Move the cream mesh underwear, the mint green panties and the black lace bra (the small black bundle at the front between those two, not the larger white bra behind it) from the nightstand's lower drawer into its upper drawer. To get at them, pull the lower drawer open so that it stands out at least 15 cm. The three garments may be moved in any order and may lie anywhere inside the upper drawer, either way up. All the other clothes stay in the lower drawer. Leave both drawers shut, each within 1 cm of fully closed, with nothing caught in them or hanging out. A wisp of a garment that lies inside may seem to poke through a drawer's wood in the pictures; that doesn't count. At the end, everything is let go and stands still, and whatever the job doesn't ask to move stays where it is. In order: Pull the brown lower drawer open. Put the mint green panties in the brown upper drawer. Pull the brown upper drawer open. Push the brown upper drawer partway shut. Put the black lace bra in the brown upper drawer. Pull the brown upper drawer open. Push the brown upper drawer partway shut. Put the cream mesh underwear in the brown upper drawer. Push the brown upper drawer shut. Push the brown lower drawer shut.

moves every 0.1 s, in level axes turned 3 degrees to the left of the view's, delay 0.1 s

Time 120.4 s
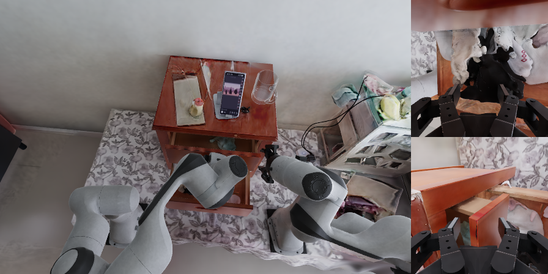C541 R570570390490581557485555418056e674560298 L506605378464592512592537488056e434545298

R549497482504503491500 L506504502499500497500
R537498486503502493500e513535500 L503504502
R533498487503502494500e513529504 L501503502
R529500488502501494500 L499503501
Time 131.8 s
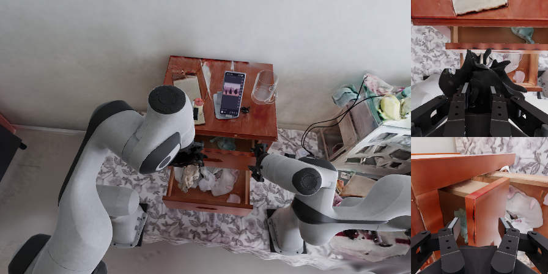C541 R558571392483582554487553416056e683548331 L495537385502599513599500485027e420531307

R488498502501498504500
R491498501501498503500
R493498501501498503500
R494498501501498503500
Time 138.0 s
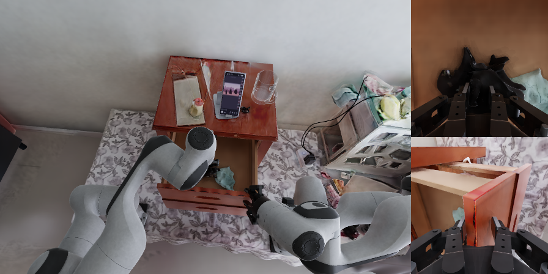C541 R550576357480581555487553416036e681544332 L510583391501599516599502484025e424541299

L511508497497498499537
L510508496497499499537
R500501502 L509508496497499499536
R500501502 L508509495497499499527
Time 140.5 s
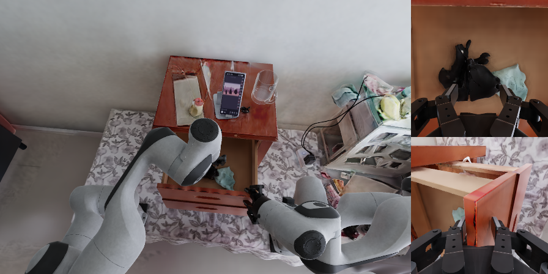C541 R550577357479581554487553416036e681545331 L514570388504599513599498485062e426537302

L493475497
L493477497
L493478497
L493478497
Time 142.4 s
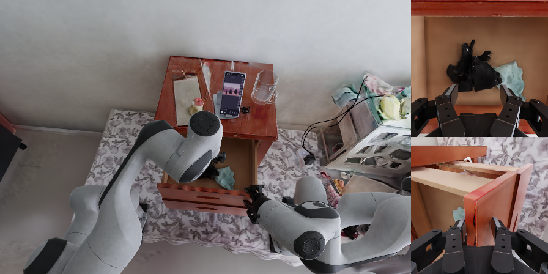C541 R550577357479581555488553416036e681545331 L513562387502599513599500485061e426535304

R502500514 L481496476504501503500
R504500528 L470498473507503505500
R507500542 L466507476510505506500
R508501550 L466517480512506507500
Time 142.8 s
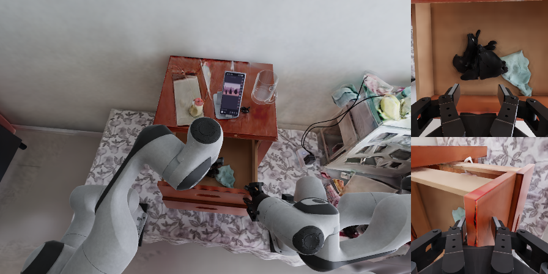C541 R550576360480582554487552416036e681545332 L509560381497599515599505484056e423537302

R510501552 L468525485512506507500
R511502551e508518481 L475536493511506507500
R512502551e507517480 L483545500511507508500
R512502549 L490550506511507507500
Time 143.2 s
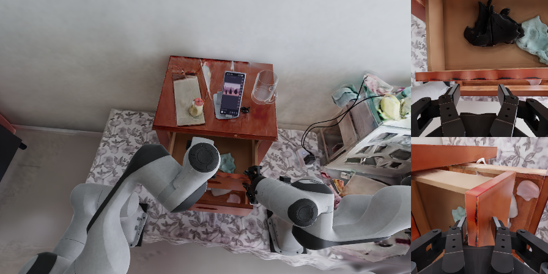C541 R551576375480582553487552415036e682546331 L501566375490597523597515480056e417544296

R511502547 L495553514512507506500
R511502544 L496552518512507506500
R510502541 L497550520511507505500
R509502534 L498547524510507504500
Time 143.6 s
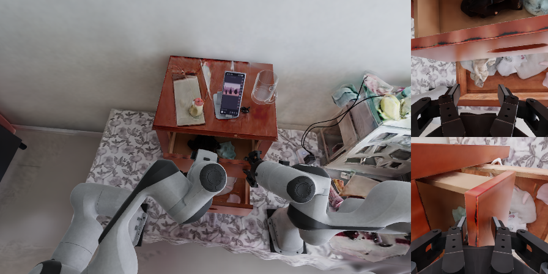C541 R554576389480582554487552416036e681546328 L500581377482593532594526478056e417550292

R508502527 L500545528509507503500
R507502521 L501541528508507502500
R506502515 L501531523506506500500
R505502509 L501525522505505500500
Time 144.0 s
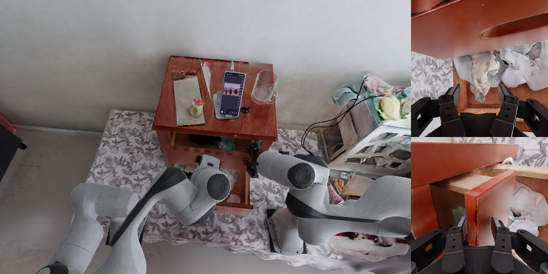C541 R555577397478582554487552416036e681546327 L500593383477589539591533476056e418554290

R505502505 L502521521505504499500
R504502503 L502520520505504499500
R504502503 L502518519504504499500
R504502503 L502516517504504499500
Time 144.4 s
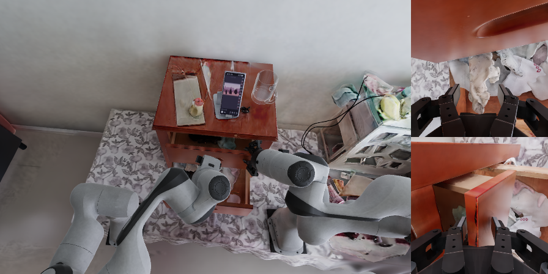C541 R555577398478581554487552416036e681546326 L501600386476588542590536476056e419555290

R504502503 L502513515504504499500
R504502502 L502511514504504498500
R504502501e504504504 L502510513503504498500
R503502499e505504506 L501509513503503498500
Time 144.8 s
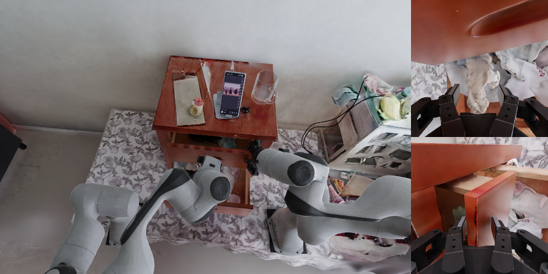C541 R556577399479581555487553416036e681546326 L501603389475587543589538475056e421555289

R502501498 L501510514503503498500
R501501497 L502508513503503498500
R501501496 L501506511503503498500
R500501496 L501504510502503498500
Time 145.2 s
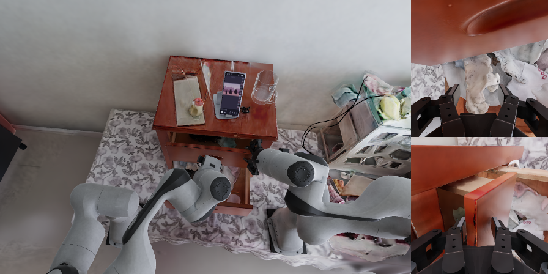C541 R556577400479581555488554417036e681546326 L501605390475586544589539475056e421556289

R500500496 L501503509502503497500
R499500497 L501502509502503497500
R499500497 L501502508502503497500
R499500497 L500502507502502498500
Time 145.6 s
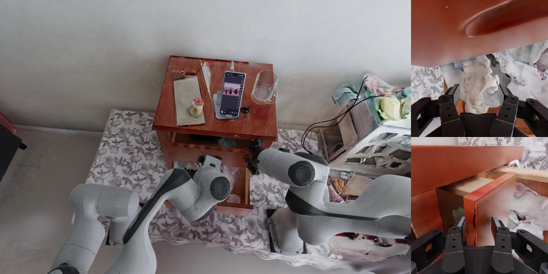C541 R556577399479581555488554417036e682547326 L501605391476586545589538474056e422556289

R500500497 L499501505
R500500498 L499500503
hold
hold
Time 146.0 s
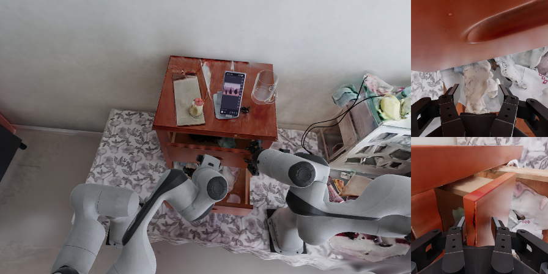C541 R556577399478581555487553416036e682547327 L501606392478586546589537474056e421559288

hold
hold
hold
hold
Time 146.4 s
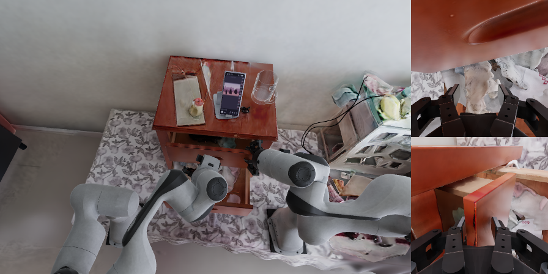C541 R556577399479581555487553416036e682547327 L501606393478586547589537474056e421559288

hold
hold
hold
hold
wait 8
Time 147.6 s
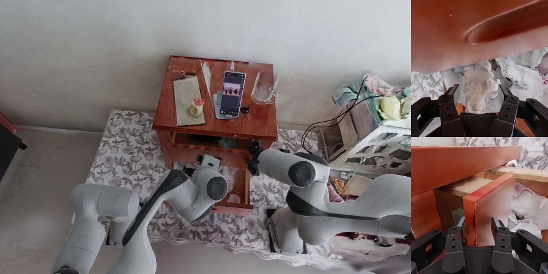C541 R556577399479581554487553416036e682547327 L501606392478586546589537474056e421559288

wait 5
L504508499
L509516498
L510521498
L509523499
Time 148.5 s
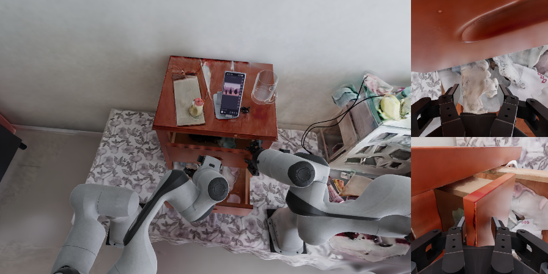C541 R556577399479581555487553416036e682547327 L502608392478586546589538473056e422559288

L506521500
L503519501
L501518501
L500519501
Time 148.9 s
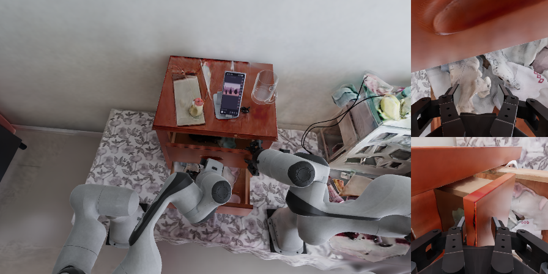C541 R556577399479581555487553416036e682547327 L504613391477586546588538473056e424559288

L498515502
L497512502
L496510502500499499460
L496510502500499499460
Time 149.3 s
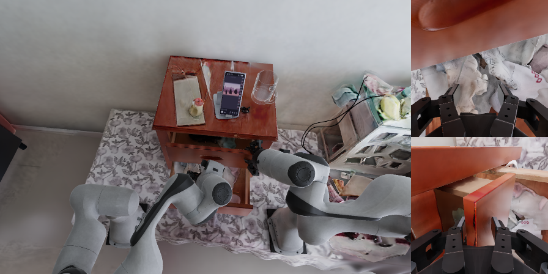C541 R556577399479581555487553416036e682547327 L505615391477585547588538473054e424560288

L496510502500499499460
L496510502500499499460
L496510502500499499468
L495510502500499499478
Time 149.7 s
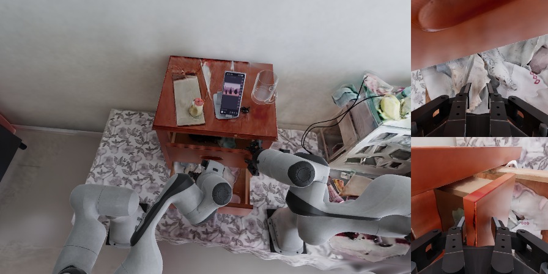C541 R556577399479581555487553416036e682547327 L505615391478585547588538473017e424560288

L495509502500499499488
L496506502
L497502501
hold
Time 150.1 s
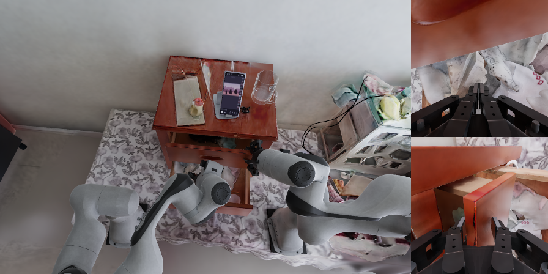C541 R556577399479581555487553416036e682547327 L504618392477586547589538474001e424560288

hold
hold
hold
hold
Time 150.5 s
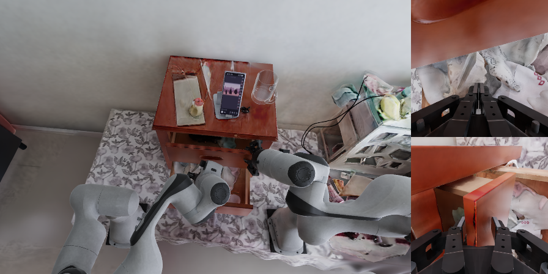C541 R556577399479581555487553416036e682547327 L504618392478585547589537474001e424560288

hold
L498491493
L497484486
L495476479
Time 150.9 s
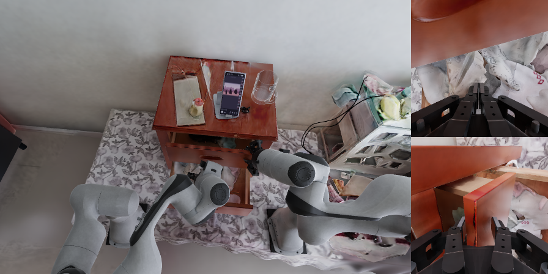C541 R556577399479581555487553416036e682547327 L504617391479586547589537473001e423560288

L492471474499499501499
L491464474497498499499
L491459476496496497499
L491456479495495496499
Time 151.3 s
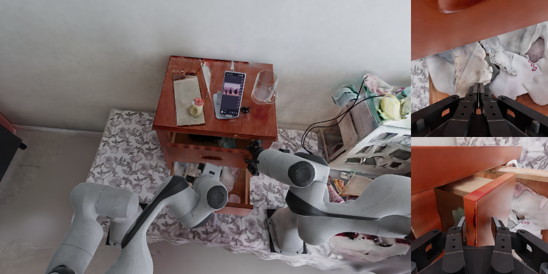C541 R556577399479581555487553416036e682547327 L503611385481588544590533472001e417558288

L491456482494494495499
L493465486496496497499
L494474490498497499499
L496484493
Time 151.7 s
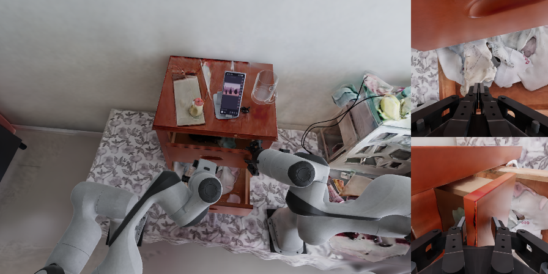C541 R556577399479581555487553416036e682547327 L501601381486592537593525474001e413556289

L496489494
L497491495501498502499
L497491495502499502499
L497491495502499502499
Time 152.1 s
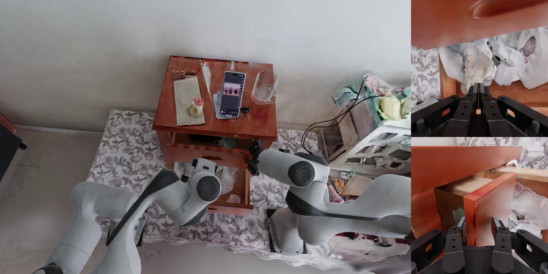C541 R556577399479581555487553416036e682547327 L501600381486592536594524474001e413556289

L497491496502499502499
L497491497
L498493499
L499496500
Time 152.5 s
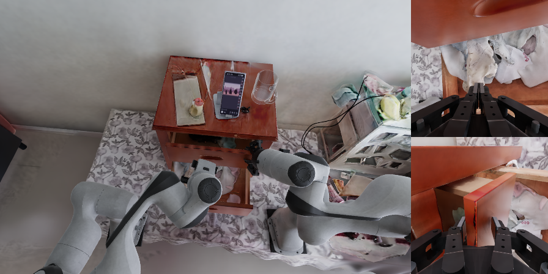C541 R556577399479581555487553416036e682547327 L501599379485592537593526475001e412557289

L499498502
L500500502
L500500502
hold
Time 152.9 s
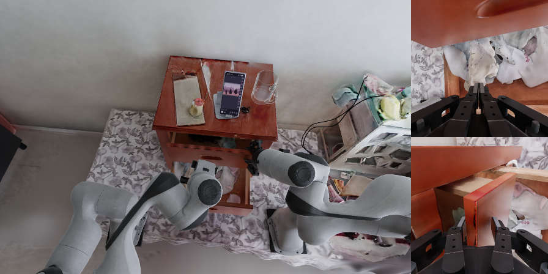C541 R556577399479581555487553416036e682547327 L500598379484591538593526476001e412558288

hold
hold
hold
hold
L505508506497505503518
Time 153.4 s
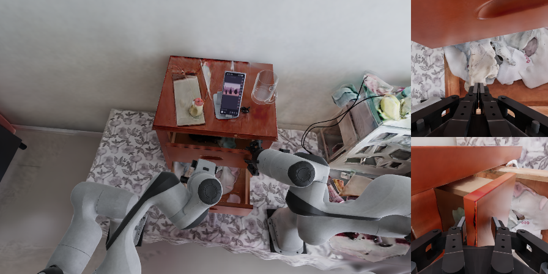C541 R556577399479581555487553416036e682547327 L500598380484591538594526476001e413558288

L508515512495509506518
L512520516494512508532
L515522518494512507523
L517520516494512506514
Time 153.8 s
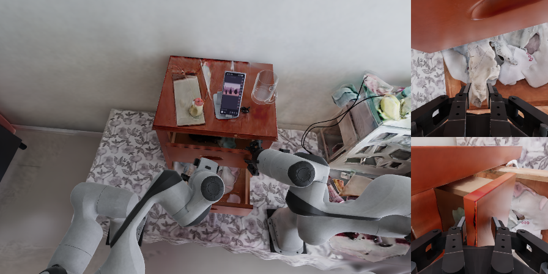C541 R556577399479581555487553416036e682547327 L500600382481591536590531469028e416556289

L514515511495509504505
L513512508495508503519
L512510507496507502519
L512510507497507502515
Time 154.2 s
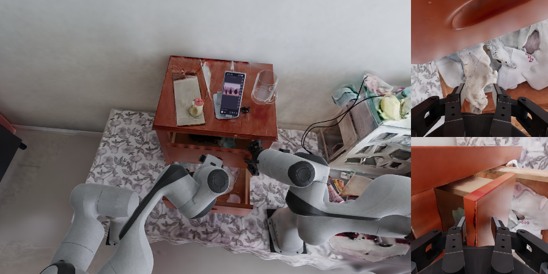C541 R556577399479581555487553416036e682547327 L503604385479592534586534462046e421552291

L511511508497507502506
L511511508497507502500
L510509508498506501500
L509508507498506501500
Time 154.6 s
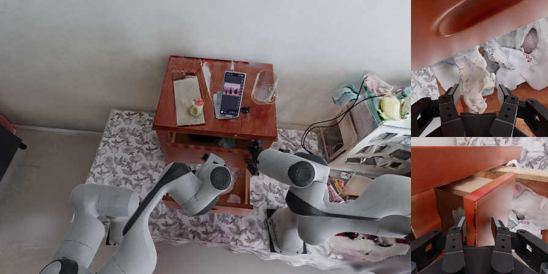C541 R556577399479581555487553416036e682547327 L504606387478592532583535457056e423550293

L509507506499505501500
L508506505499504500500
L508505504499503500500
L507505503499503500500
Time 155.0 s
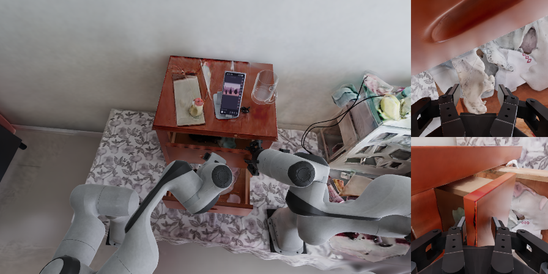C541 R556577399479581555487553416036e682547327 L505607388477592532582536455056e424548294

L507504503500503499500
L506504503
L506504503
L504504502
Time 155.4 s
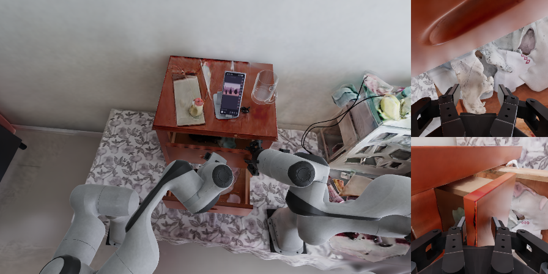C541 R556577399479581555487553416036e682547327 L505607388478592532581536454056e425548294

L502504501
L501503500
L500501500
hold
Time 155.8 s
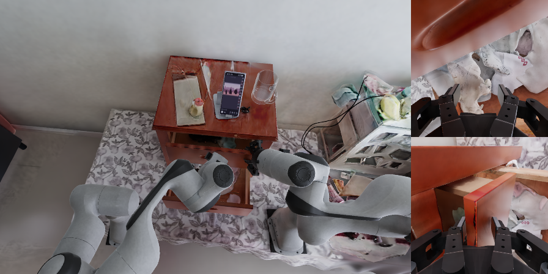C541 R556577399479581555487553416036e682547327 L507608388479592532581535452056e425546295

hold
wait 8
L499502501501499502500
L498505501502499503500
L499507500502499504500
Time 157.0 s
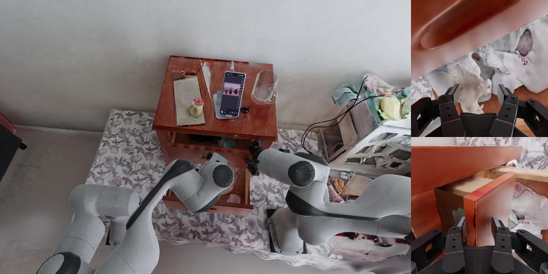C541 R556577399479581555487553416036e682547327 L506608388478592532580536452056e424546295

L499509500503499505500
L500510501503499506500
L500510502503499506500
L501509503503498505500
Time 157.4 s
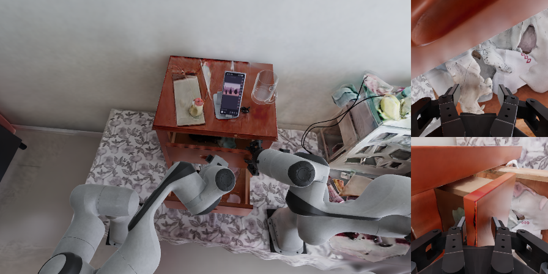C541 R556577399479581555487553416036e682547327 L505611388475591534578540452056e425546295

L503509503503498504500
L504507503502498503500
L504507502502498502500
L505507502
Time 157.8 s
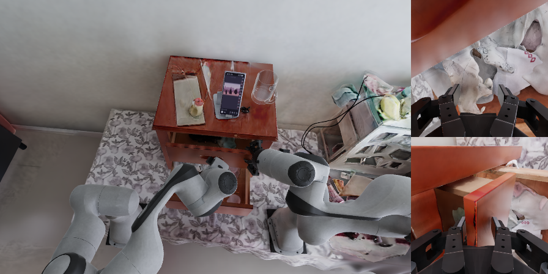C541 R556577399479581555487553416036e682547327 L505614388472589535577543453056e426547295

L505506502
L505507502
L504509502
L504508502
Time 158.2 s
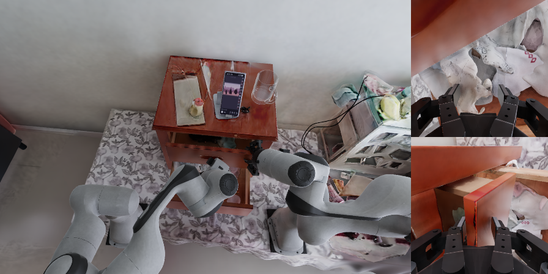C541 R556577399479581555487553416036e682547327 L505615388471588536577544454056e427547295

L504510502
L504512502
L504511502
L504510502
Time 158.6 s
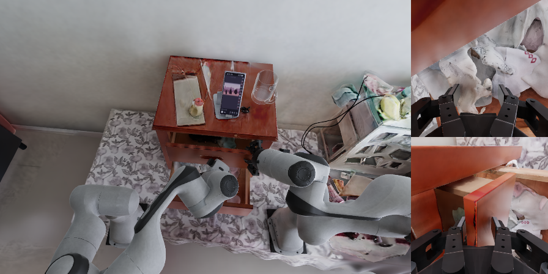C541 R556577399479581555487553416036e682547327 L505616388470588537576545454056e427548294

L504509501
L504508501
L503508501
L503508501
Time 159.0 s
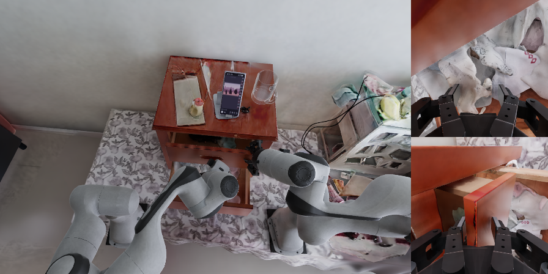C541 R556577399479581555487553416036e682547327 L505617388470588537576546454056e427548294

L503507501
L500500500500500500500
L500500500
hold
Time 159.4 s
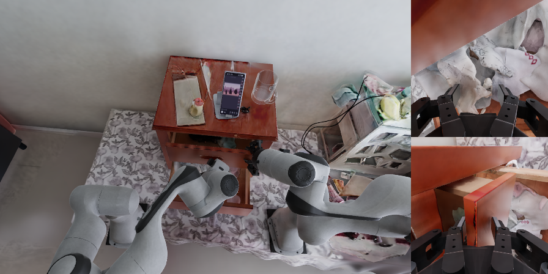C541 R556577399479581555487553416036e682547327 L505617389470588537577545455056e428548294

hold
hold
hold
hold
hold
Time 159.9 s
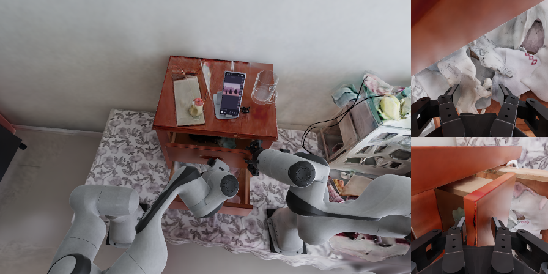C541 R556577399479581555487553416036e682547327 L505617389470588537577545455056e428548294

hold
hold
hold
hold
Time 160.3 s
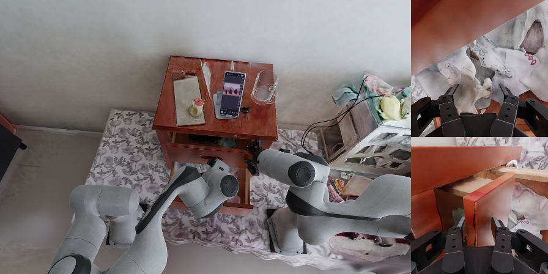C541 R556577399479581555487553416036e682547327 L505617389471588537577545455056e428549294

hold
hold
hold
hold
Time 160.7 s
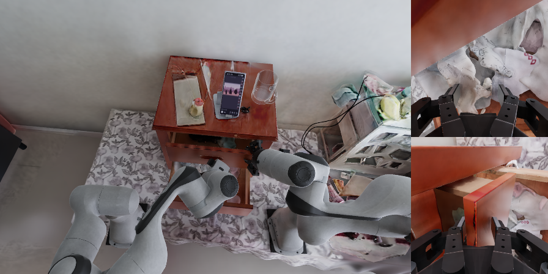C541 R556577399479581555487553416036e682547327 L505617389470588537577545454056e428549294

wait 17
L500500500500500500460
L500500500500500500460
L500500500500500500460
L501500499500500500460
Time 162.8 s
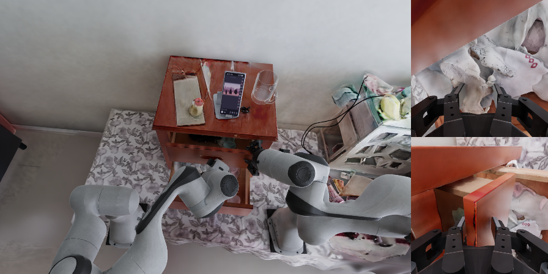C541 R556577399479581555487553416036e682547327 L505617389470588537577545454039e428549294

L501500500500500500463
L501500500500500500464
L501500500500500500464
hold
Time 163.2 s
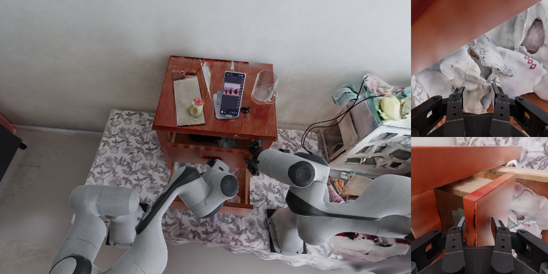C541 R556577399479581555487553416036e682547327 L505617389470588537577545454035e428549294

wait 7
L499495493
L498489486
L496482480499499499490
L495475476499498497490
L494465477499495493490
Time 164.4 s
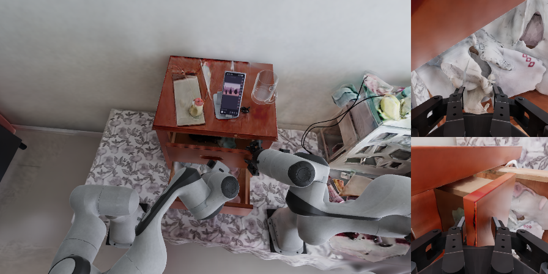C541 R556577399479581555487553416036e682547327 L504616386469588536576546454035e427550293

L495457479498492489490
L495453484498490487490
L496452487497489486490
L498463492498491489490
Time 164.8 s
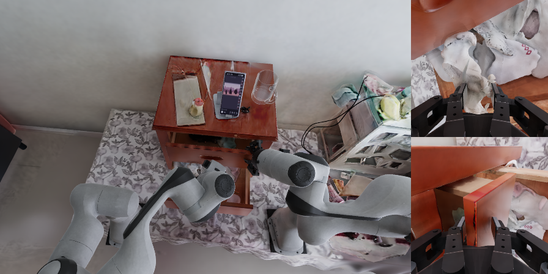C541 R556577399479581555487553416036e682547327 L502607380473591530582538457035e421550293

L499473494499493492490
L501484496500495495490
L501489497501497496490
L502490498502498497490
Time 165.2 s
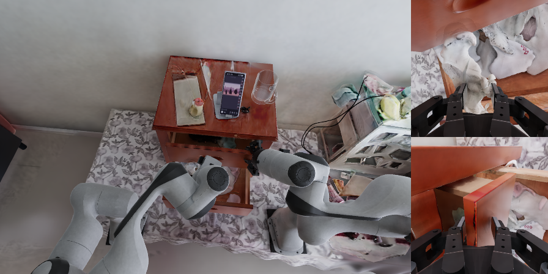C541 R556577399479581555487553416036e682547327 L501601379478594527587531461035e418549293

L501490498502498497490
L501490498502498498490
L501490498501498498490
L501491498
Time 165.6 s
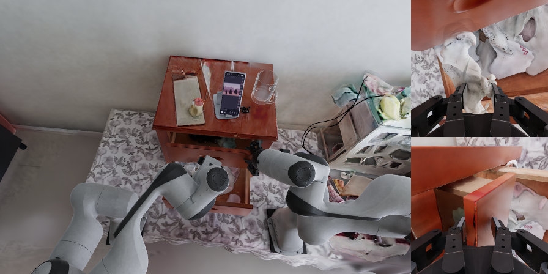C541 R556577399479581555487553416036e682547327 L501601379479594527587531462035e418550292

L500493499
L499496501
L498499502
L498500502
